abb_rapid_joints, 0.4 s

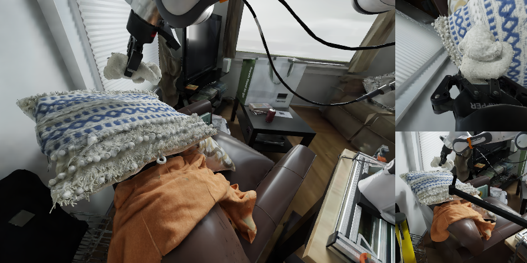R joints 17 44 16 -68 -12 143 -35, 778 412 576, 46 26 -85, -84 43 -32, 65. Camera 238 617 716, 56 -59 -58, -69 -72 7
MoveAbsJ [17.0,43.6,15.6,-68.3,-11.7,142.8,-35.0], vmax, fine, tool0;
g_MoveTo 65.4;

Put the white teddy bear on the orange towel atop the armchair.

MoveAbsJ [16.1,41.5,15.9,-72.3,-11.3,144.2,-35.0], vmax, fine, tool0;
g_MoveTo 25.7;
